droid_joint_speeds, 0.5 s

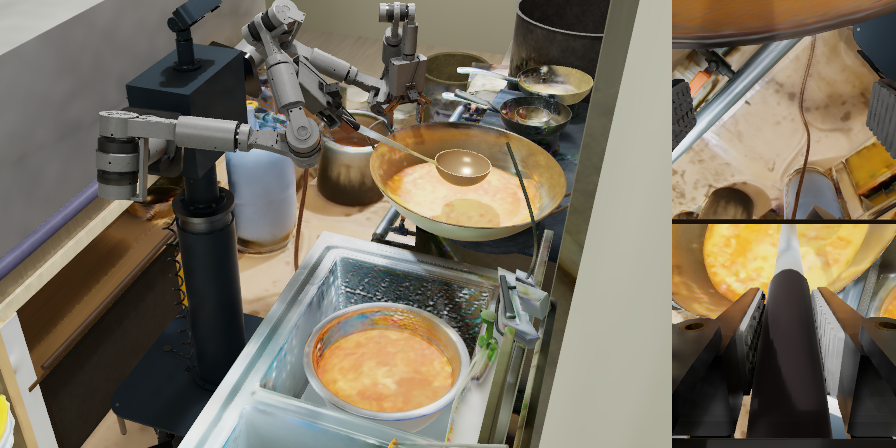R joints 1 91 60 -114 56 120 89, 339 45 379, 51 42 -75, 32 -90 -29, 23. L joints 30 72 -90 -110 -75 151 -24, 377 428 200, -1 0 -100, -73 -69 0, 81. Camera 857 -1476 1196, -28 78 -56, 94 34 0

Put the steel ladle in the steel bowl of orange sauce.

[0.03, -0.06, 0.06, -0.03, 0.08, 0.03, 0.00, 1.00, 0.00, 0.00, 0.00, 0.00, 0.00, 0.00, 0.00, 0.00]
